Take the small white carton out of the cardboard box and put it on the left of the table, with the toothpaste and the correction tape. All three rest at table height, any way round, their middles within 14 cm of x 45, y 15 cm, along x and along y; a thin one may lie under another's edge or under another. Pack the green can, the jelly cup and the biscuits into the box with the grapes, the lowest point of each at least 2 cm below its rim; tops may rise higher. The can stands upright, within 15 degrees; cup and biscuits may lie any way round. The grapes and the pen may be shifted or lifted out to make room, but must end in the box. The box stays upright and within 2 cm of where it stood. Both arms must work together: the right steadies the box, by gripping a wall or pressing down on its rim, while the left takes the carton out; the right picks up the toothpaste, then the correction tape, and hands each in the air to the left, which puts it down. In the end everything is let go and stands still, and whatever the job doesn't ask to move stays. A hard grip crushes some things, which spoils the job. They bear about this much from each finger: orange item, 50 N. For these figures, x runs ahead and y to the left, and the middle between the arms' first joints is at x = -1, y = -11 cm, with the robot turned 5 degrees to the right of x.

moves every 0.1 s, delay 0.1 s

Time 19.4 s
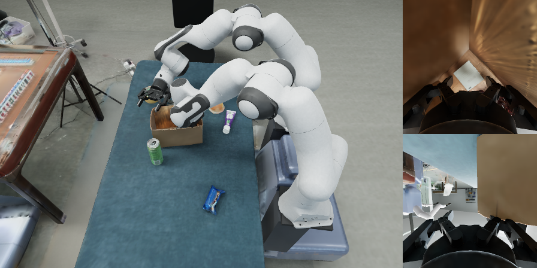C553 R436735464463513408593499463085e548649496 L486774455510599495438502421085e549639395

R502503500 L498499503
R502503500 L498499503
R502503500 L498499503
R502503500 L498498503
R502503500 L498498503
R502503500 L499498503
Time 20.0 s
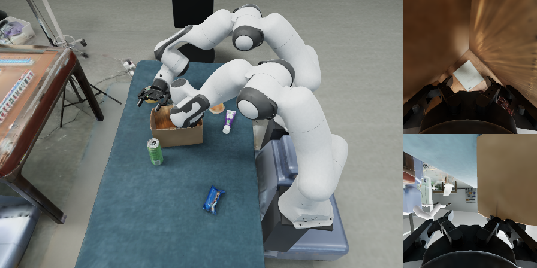C553 R436735464463513408593499463085e548649496 L486774455510599495439502421085e549639395

R502503500 L500498502
R502503500 L501498502
R502503500
R502503500
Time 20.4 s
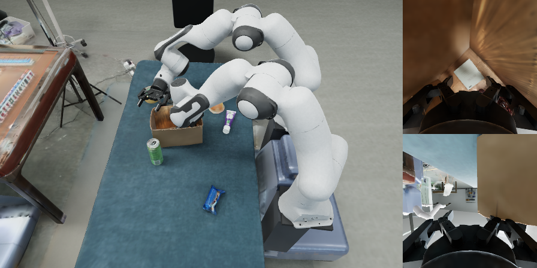C553 R436735464463513408593499463085e548649496 L485774456510599495439502421085e549640395

R502503500
R502503500 L503499497497500497485
R502503500 L505499494495500495485
R502503500 L503499495495500496485
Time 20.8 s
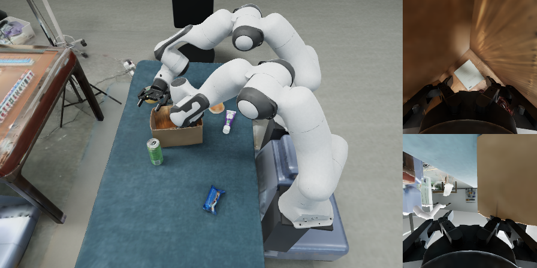C553 R436735464463513408593499463085e548649496 L486774455511599494439502421078e549640396

R502503500 L502500495495501495500
R502503500 L503501493494501495500
R502503500 L503502494495501495500
R502503500 L501502497497501497500
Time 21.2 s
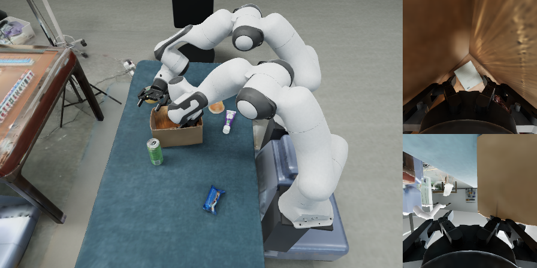C553 R436735464463513408593499463085e548649496 L488773453516598488439500421070e548640396

R502503500 L499502499
R502503500 L499502499
R502503500
R502503500
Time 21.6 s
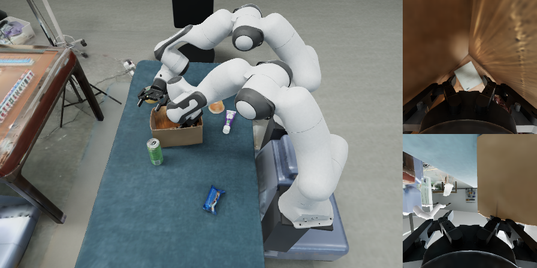C553 R436735464463513408593499463085e548649496 L488773453518597486438500421070e548641397

R502503500
R502503500
R502503500
R502503500 L498499500501502502460
R502503500 L495498501503503503460
R502503500 L494498502503503504460
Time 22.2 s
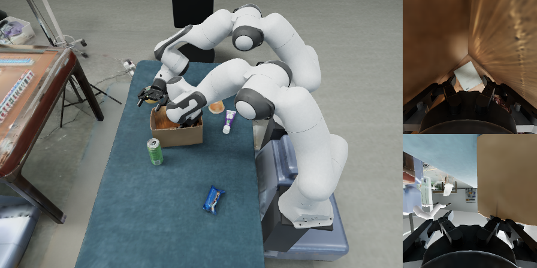C553 R436735464463513408593499463085e548649496 L487774453518597486438500422063e548642397

R502503500 L495497503504503504460
R502503500 L498500501503502503460
R502503500 L500499500503502502460
R502503500 L500492499503503502460
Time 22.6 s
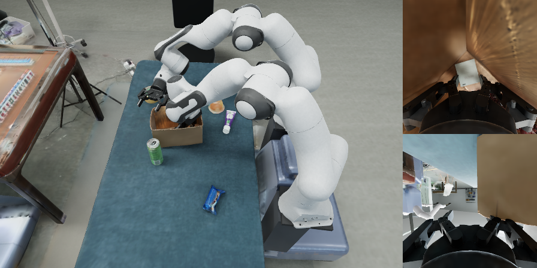C553 R436735464463513408593499463085e548649496 L485773454515598487436499423052e548641397

R502503500 L499485499503504502490
R502503500 L497476499503505503490
R502503500 L496467499503505503490
R502503500 L495459499503504503490
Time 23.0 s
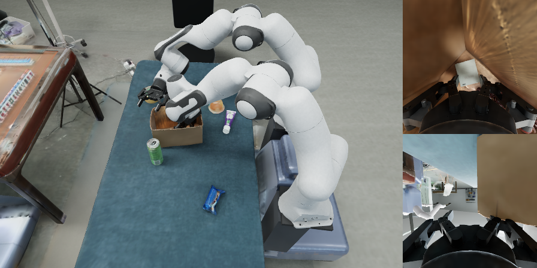C553 R436735464463513408593499463085e548649496 L484771455513598488434500425052e548640396

R502503500 L496455497503504503490
R502503500 L497453496503503503490
R502503500 L498454495504502502490
R502503500 L500451493503499502490
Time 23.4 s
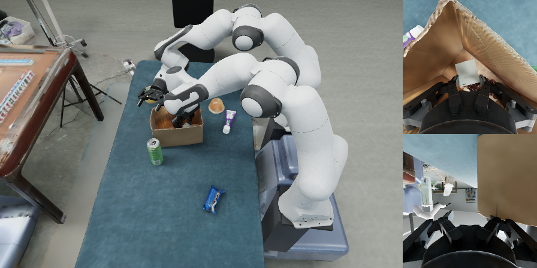C553 R436735464463513408593499462085e548649496 L481760456509599490432499427052e551636394

R502503500 L502449492503496501490
R502503500 L504459493503496500490
R502503500 L507458494502491499490
R502503500 L509456495502487498490
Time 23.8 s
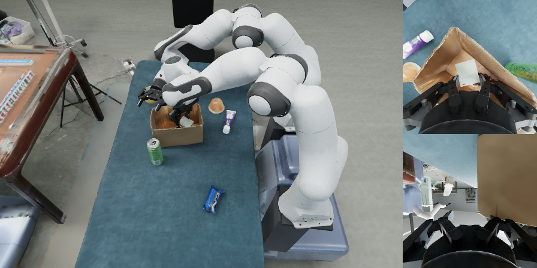C553 R436735464463513408593499462085e548649496 L479747455507599490432497426052e555631391

R502503500 L509457496502485497490
R502503500 L508452495503483497490
R502503500 L507449493503482497490
R502503500 L507455493503483497490
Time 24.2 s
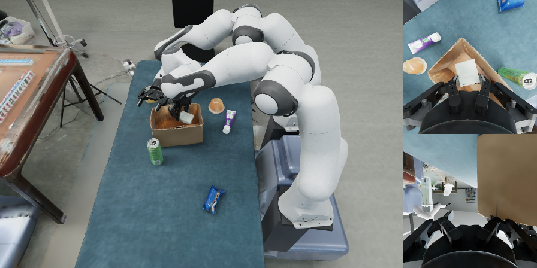C553 R436735464463513408593499462085e548649496 L479736454508599490442496419052e559627388

R502493504 L505461482503483496490
R502483509 L504468472503482496490
R503479510 L503476470504484496490
R510472516504499499500 L502485464504486497490
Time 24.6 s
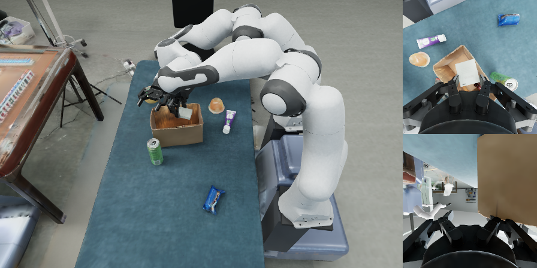C553 R436735465462513408593499462085e548649496 L478725448511599490455496411052e562624385

R519465519507499498500 L503493460504488497490
R524462519508498497500 L507498461504489497490
R537465518512498494500 L508501458504490497490
R548472517515499492500 L508501456504490498490
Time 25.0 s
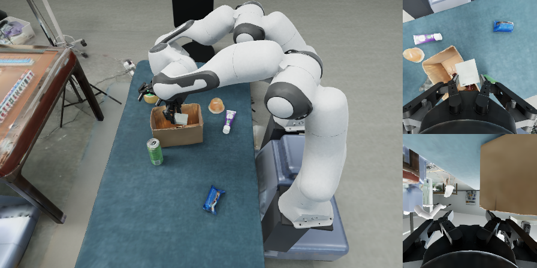C553 R437732471463518409593503463085e550646497 L474723437513599491464496407052e562623381

R552479513515499491500 L508500460505491498490
R557482512516500491500 L507500459505491499490
R559484511517500491500 L506501458506491499490
R556485509516500491500 L506501462506492500490
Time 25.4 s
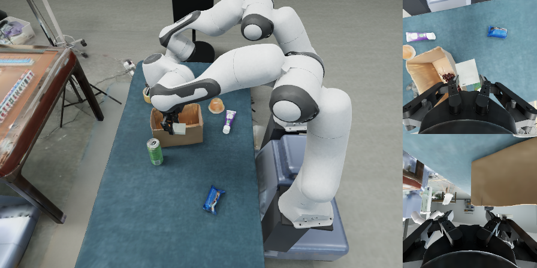C553 R447730478466534413594504465085e557637496 L472724424515598490472495404052e563621378

R558484509516500491500 L505501460506492500490
R559484510516500491500 L505501459506492500490
R556484509515500491500 L505501463506493500490
R558485509515501492500 L505503462506492500490
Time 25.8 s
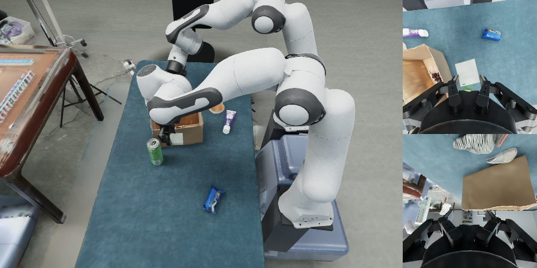C553 R459731483470551420594504467085e566628493 L469725410516598491480495402052e564620374

R559486509516501492500 L504505461506491500490
R557488507515501492500 L505505465506491500490
R559489506515501492500 L505511466507490500490
R561491505516501492500 L505516467507488501490
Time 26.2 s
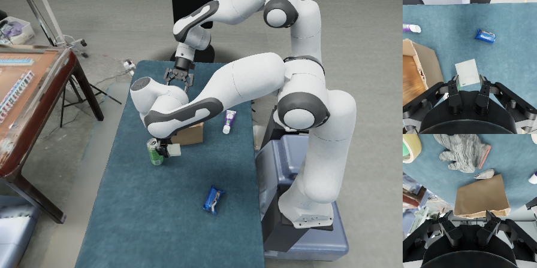C553 R471732489475566429595504469085e575621491 L467727397518598492488494401052e563619371

R558492503514501493500 L505518471506488501490
R560495500514501493500 L506527475506486501490
R562498499515501493500 L505533479505485501490
R560499498515501494500 L504537484505484501490
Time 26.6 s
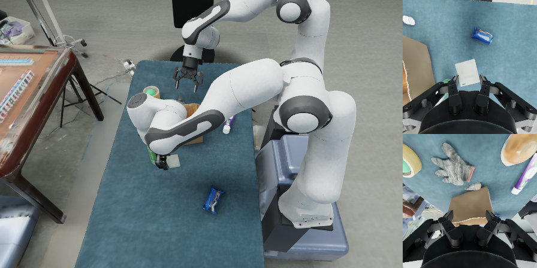C553 R483734493480579441596503471085e585616490 L466732387518598496498496400052e562620369

R560501495515502494500 L504542490505483501490
R561503493515502495500 L504545494505482501490
R561505492514502495500 L504545497504482501490
R561508488514501495500 L505546498504482501490
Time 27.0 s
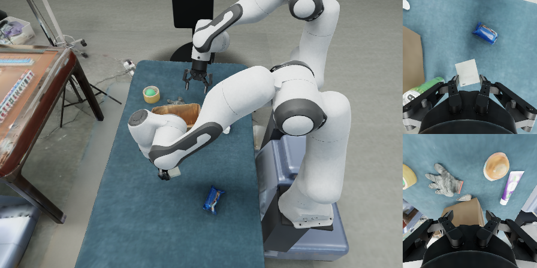C553 R496739495486589456596502473085e594613488 L466743382518598499512497401052e558622369

R560511486514501495500 L505545498504482501490
R559513485514501495500 L504545498504482501490
R557515483514501496500 L504541498504484501490
R556516483513502497500 L504537498504486501490
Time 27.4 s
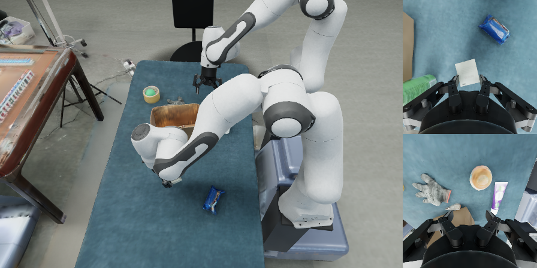C553 R510745494492595470597500474085e601611487 L466756381518598501526497403052e553626370

R555517483513502497500 L504534499503487501490
R555517483513502497500 L504528500503490501490
R552516485512502497500 L504523501503492501490e491506493
R548513487511502498500 L503518502504494502490e493504492
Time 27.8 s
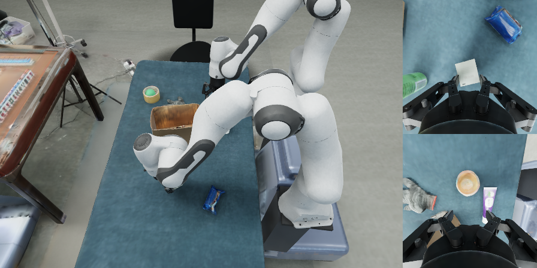C553 R522754490497599483597498476085e604611485 L467766379518598502533496406052e548630371

R542509491509502499500 L503514503504495502490
R531502495506502500500 L503508502504495502490
R527500497505503501500 L503508503503496501490
R524498499505503501500 L503508504503496501490
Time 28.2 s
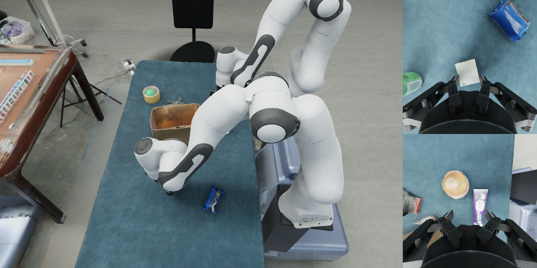C553 R530759487501600491597497477085e605610484 L467770379518598503535497406052e546632370

R524498498505503501500 L503509504503496502490
R524498498505503501500 L502509504503496502490
R523498498505503501500 L503509504504496502490
R522498498505503501500 L503508504504496501490
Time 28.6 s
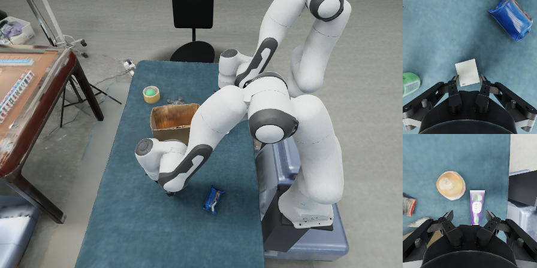C553 R534761486502600495597497477085e605610483 L467772379518598503535496406052e545632371

R521498499504503501500 L503508503504496501490
R520498499504503501500 L502507503504496501490
R518496500504503501500 L502506504504496502490
R516495501503503501500 L501505504504496502490
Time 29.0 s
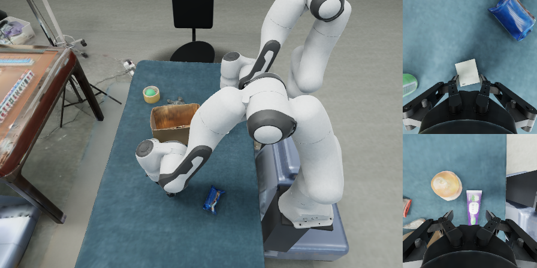C553 R536763485503600498597497477085e605610483 L467773379518598503535496406052e544633371

R514494502502503502500 L501503505504496502490
R512494502502503502500 L502502505504496501490
R512493502502503502500 L502502504504496501490
R512493502502503502500 L502502504504496501490
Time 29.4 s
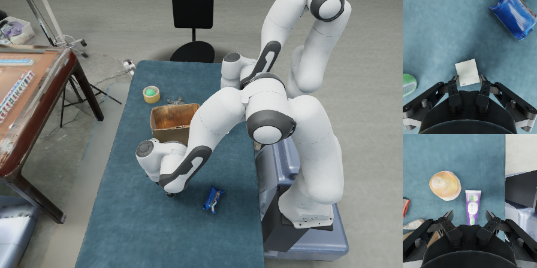C553 R537763485503600498597497477085e605610482 L467774379518598503535497406052e544633371

R511493502502503502500 L502502503503496501490
R506491501501502503500 L503502501502498501490
R501491501 L504501501
R498492501 L503500501
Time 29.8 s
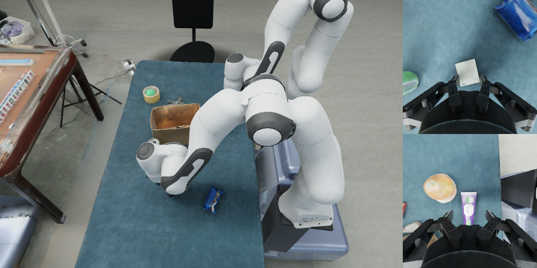C553 R540763485503600500597497475085e608610482 L467775380517598506538499408052e543633369

R497495500 L502498501
R498499500 L502498501
R499502500 L502498501
R499503499 L502498501
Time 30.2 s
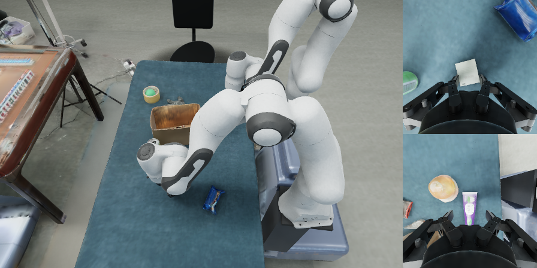C553 R540761486500600500597500474085e612610482 L467775380516598506539500408051e543633369

R499503499 L502498501
R499503499 L502498501
R499503499 L502498500
R499503499 L501498500
R499503499 L501498499
R499503499 L500498499
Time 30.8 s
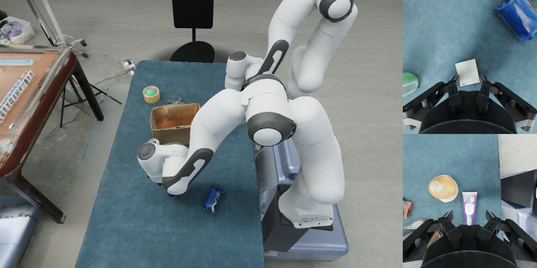C553 R540761486500600500597500474085e612610482 L468775380517598507538500407051e544633369

R499503499 L499498499
R499503499 L499498499
R499502499
R498501500
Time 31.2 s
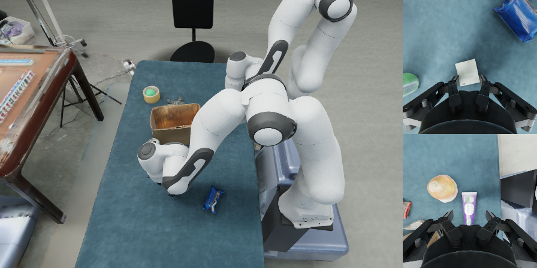C553 R540761486500600500597500474085e611610482 L468775380516598507538500407051e544633369

R497500500
R497500500
hold
hold
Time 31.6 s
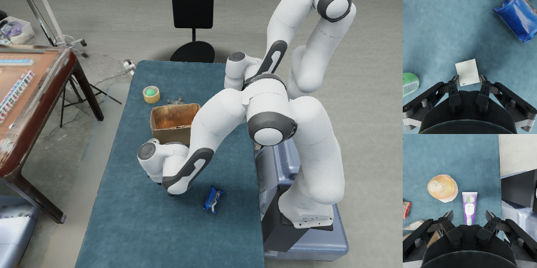C553 R540762485501600500597499474085e610610482 L467774380516598507538500407051e544633369

hold
hold
hold
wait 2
R501504500500500499490 L500500501500500500524
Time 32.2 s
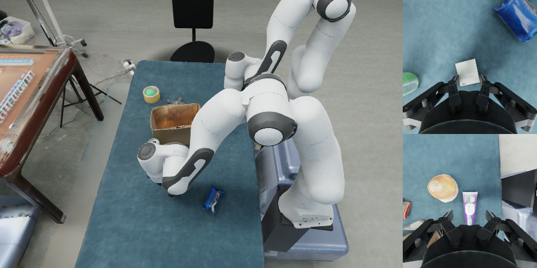C553 R540762485501600500597499474085e610610482 L467774380516598507538500408051e544633369

R501509499500500499490 L500500501500500500524
R502515499500500499491 L500500501500500500524
R500520499 L500500501500500500519
R498522499 L500488500500500500508
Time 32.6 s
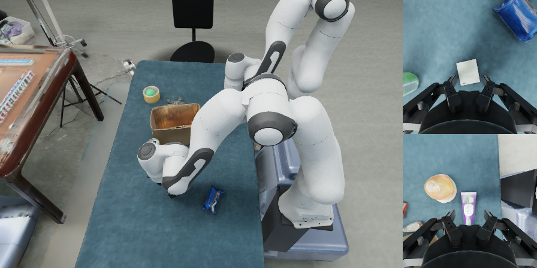C553 R541763485502600500597498474075e608610482 L467774380516598507538500408071e544633369

R497523499 L500476500
R496520500 L501462499
R496517500 L502456497
R495513500 L503457496
